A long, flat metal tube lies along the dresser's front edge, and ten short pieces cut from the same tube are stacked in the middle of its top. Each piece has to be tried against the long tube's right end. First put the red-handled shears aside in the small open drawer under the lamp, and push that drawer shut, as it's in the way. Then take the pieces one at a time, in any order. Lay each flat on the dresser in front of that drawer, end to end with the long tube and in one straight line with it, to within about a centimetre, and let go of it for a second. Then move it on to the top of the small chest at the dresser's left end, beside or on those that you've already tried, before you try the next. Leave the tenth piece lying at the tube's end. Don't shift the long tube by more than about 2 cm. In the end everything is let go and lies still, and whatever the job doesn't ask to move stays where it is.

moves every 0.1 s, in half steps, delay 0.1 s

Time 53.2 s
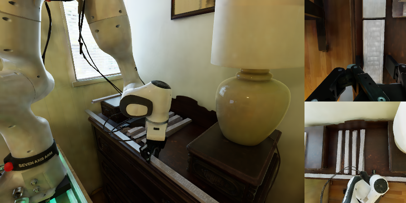C520 R497614381490599511573500569045e445454356

R500500500500500500460
R500500500500500500466
R500500500500500500468
R500500500500500500468
R500500500500500500468
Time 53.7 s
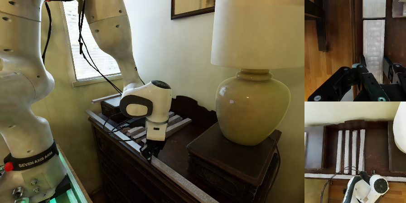C520 R497614381490599511573500569032e444453356

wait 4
R500470496
R501442491
R489392498
R478348504
R441348541
R402364575497500493490
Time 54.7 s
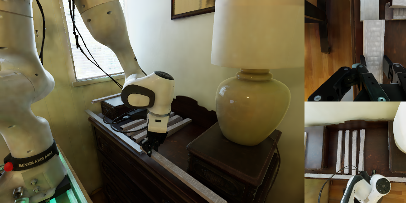C520 R497602382487598513573501569032e435449356

R366394599495500493490
R351418609493502494490
R351430609493502492490
R358434606493500492490
R369440606495488491490
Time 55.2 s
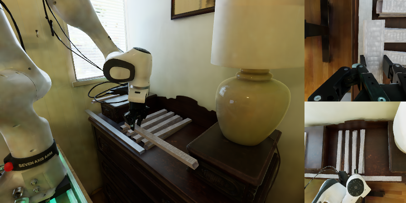C520 R475585405486598513570500572032e407443359

R376444608495480491490
R386454613497462491490
R393462619497448493490
R407470622498434494490
R419476622499426496490
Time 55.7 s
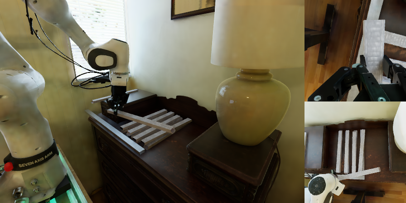C520 R451577428486599508550500587032e391443358

R431484619499420496490
R438490619499416498490
R438494621498414501490
R438496626498414501490
R436496631499414503490
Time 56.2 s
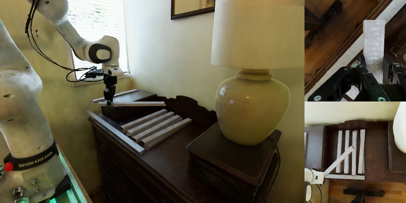C520 R437573449486599501499499600032e397443363

R433496634499414503490
R434498631501416502490
R437500628501418502490
R447524609501432502490
R456548593499446503490
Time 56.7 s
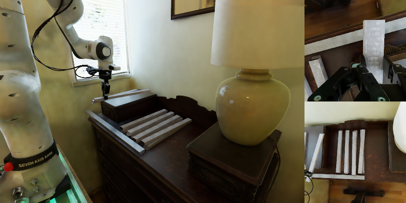C520 R424572471489599493447500585032e414447374

R472560564499464503490
R486562544501480502490
R498544529501490502490
R502524523
R504508522505498496490
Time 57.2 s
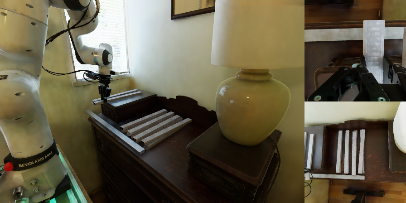C520 R420581478487598488432500573032e427453385

R501500519506498493490
R502500516506498493490
R501500515506498493490
R502500512504500494490
R503500507
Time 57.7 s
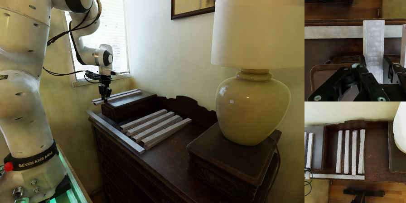C520 R420582480487599489430499572032e428454386

R502500506
hold
hold
hold
hold
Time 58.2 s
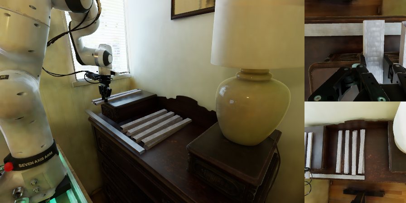C520 R420582481489599490431499572032e427454386

hold
hold
R499500498
R499502498499498503490
R499502498499498503515
R499502498499498503515
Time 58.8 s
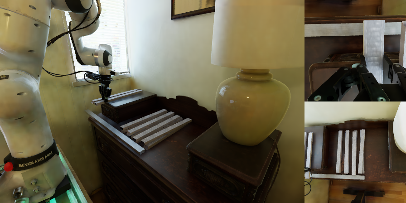C520 R420582481489599490431500573032e427454386

R499502498499498503515
R499502498499498503508
hold
hold
hold
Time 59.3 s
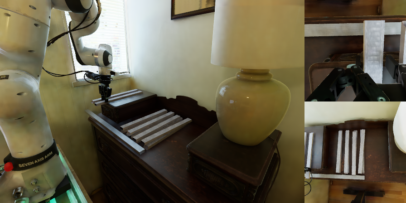C520 R420582481489599490431500573046e427454386

hold
hold
hold
hold
R507470491
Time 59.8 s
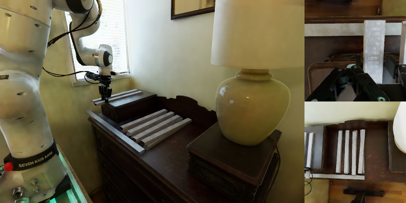C520 R420582481488599490431499572046e428454386

R512440487
R552438455
R590442422
R623472390499502496512
R638500367498502494512
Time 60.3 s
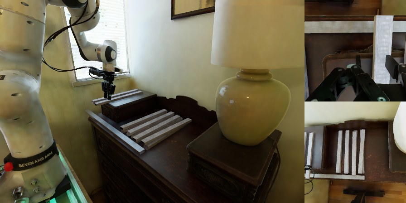C520 R428575477485598490430497572047e426452382

R640522360498502494510
R638530361
R637538368502502495500
R635542375504502494500
R622560386504502494500
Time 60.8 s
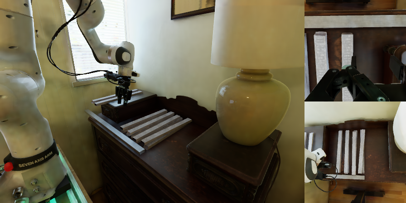C520 R456580454484598487431498572059e425448373

R611576397504500492500
R583590424502498493500
R556602449
R528592477
R511580494
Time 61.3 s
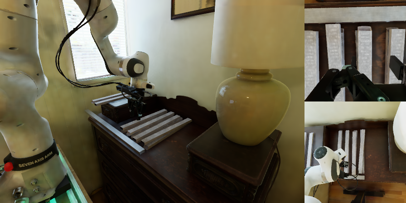C520 R475593436486598487431499573059e434451371

R501550504
R501526508502502495500
R502508510502504493500
R504500511501504491500
R503500509501504491500
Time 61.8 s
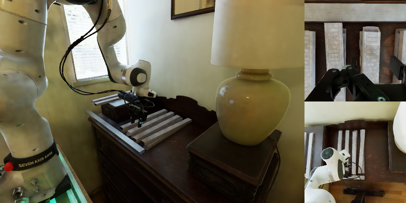C520 R476602435484598488430497571059e441454372

R503500507501504491500
R501500504500504494500
hold
hold
R499500496
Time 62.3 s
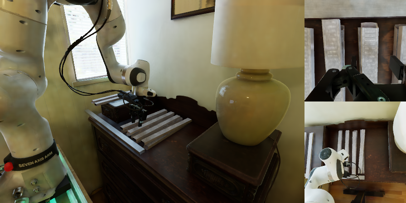C520 R476601437487598488431499573059e441455373

R499500496
R499500496
R499498496
hold
hold
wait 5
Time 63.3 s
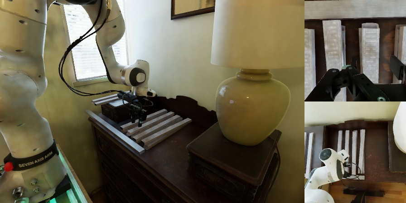C520 R476602436487598488432500573059e440454373

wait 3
R498518501
R498536501
R498548501
R497556503
R498546507
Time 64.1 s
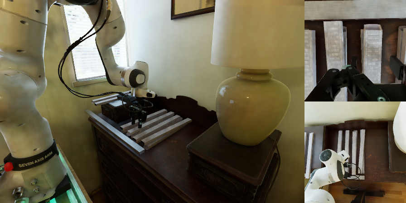C520 R476604435488599488431501572059e441455373

R499534509
R502522510
R504514511
R506512511503500501460
R505512509501500502460
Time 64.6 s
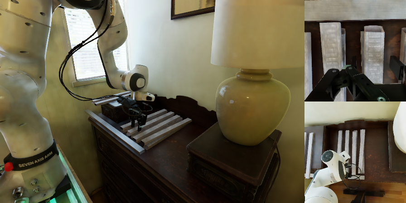C520 R475608435488599488431500572057e444457374

R505510507501500502460
R502508506501500502460
R501504504501500502463
R501500502500500500468
R497500499500500500469
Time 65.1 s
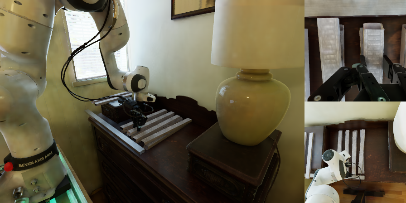C520 R476609436487599489431499573032e445458374

R497500499500500500469
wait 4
R493472494
R488442492500502500490
R473422484500526500490
R458404473500548500490
R449420459497566499490
R441440451495576498490
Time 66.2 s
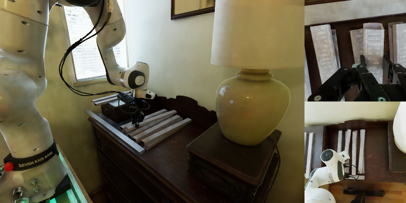C520 R473603438484598493443497582032e440455373

R439462450494584496490
R438474455496586495490
R444480459498588494490
R447480462500588494490
R453480464499590492490
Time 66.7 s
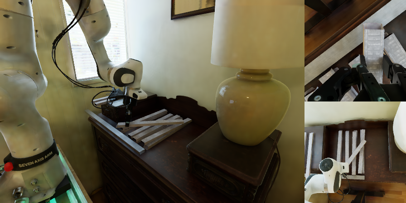C520 R462599433481598500492499600032e428448370

R456480467497590493490
R465478468497588493490
R472480470497588493490
R505480445497584493490
R536482418497582493490
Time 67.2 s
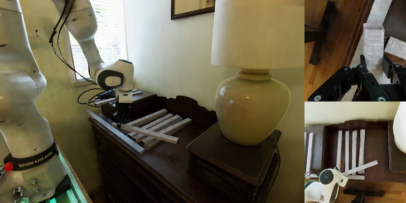C520 R454599429484598508547500588032e419445368

R577484386498560494490
R608486361498542494490
R628488350500524496490
R631490347501508497490
R628492350
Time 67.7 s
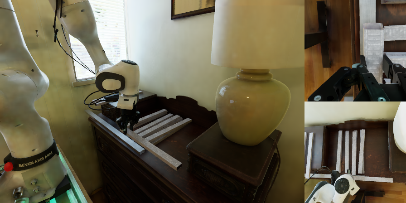C520 R470598410490599512574500568032e417444364

R624494358
R618504371501492502490
R617514379501492504490
R591542413502492506490
R568568443503492507490
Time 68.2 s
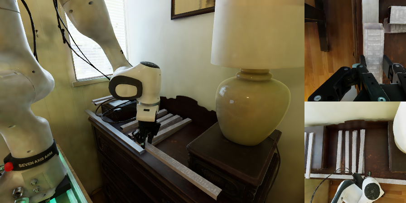C520 R493599383493599510574498567032e427446357

R540574475503492507490
R526570495503494503490
R516546503503494501490
R513522501
R512502498
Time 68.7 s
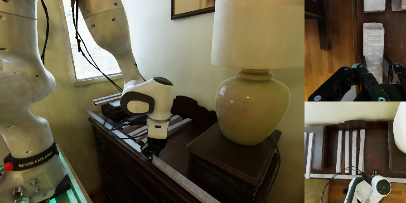C520 R499611378489599511573501568032e442452355

R511492496
R509490495
R506490493
R504490494
R502492495
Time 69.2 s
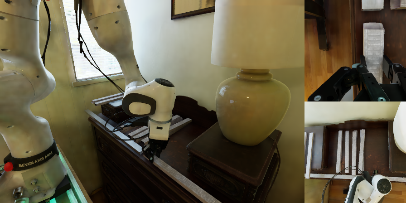C520 R500611378489599511573500569032e444453355

R500492496
R499492496
R497494497
R495494498
R493498498
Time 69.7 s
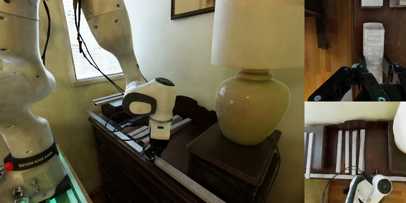C520 R501611378490599511572499570032e444453355

R493498498
R491500499
R494500500
R496500500
hold
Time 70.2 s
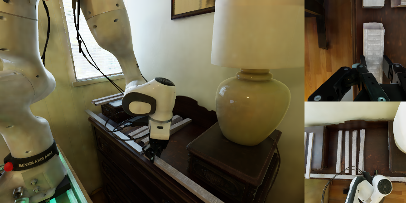C520 R500611377490599511572500570032e443453354

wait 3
R493504511
R485510518499502498490
R481514524
R482516526
R491514522498504494490
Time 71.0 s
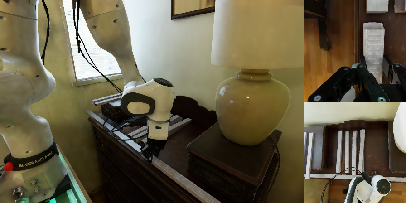C520 R498611378488599511571501571032e443452355

R499510520498506494490
R504508516498506494490
R506508511500506496490
R507508508500506496490
R507508508500506496490
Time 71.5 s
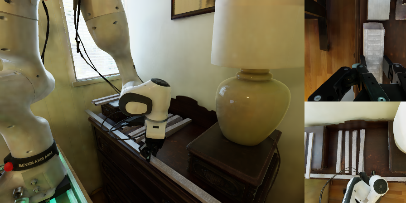C520 R496612380489599510571501571032e443452356

R505508507499506496515
R503508507499504498515
R502508506500502500515
R501506502500500500514
R502506499500500500506
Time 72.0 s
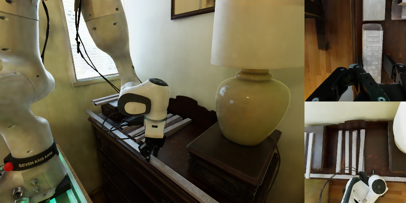C520 R497612381491599510572499569044e443453356

R501504497
R501502497
hold
hold
hold
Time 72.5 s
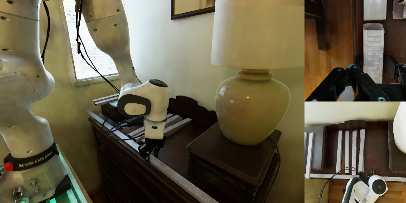C520 R497613381491599510573499569047e444453356

hold
hold
R503500501
R503502501
R502504499
R502506499
R502506499
R500506500
R500504500
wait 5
R500500500500500500460
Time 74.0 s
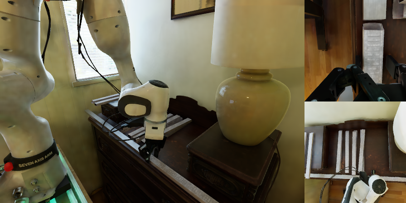C520 R497613381491599510573499569047e444453356

R500500500500500500460
R500500500500500500460
R500500500500500500465
R500500500500500500468
R500500500500500500468
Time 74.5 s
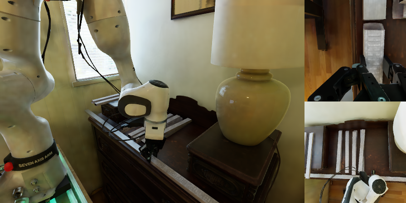C520 R497613381491599510573499569032e444453356

R500500500500500500468
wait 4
R500472496
R500442489
R483394500
R464352511
R429336544
R395336569
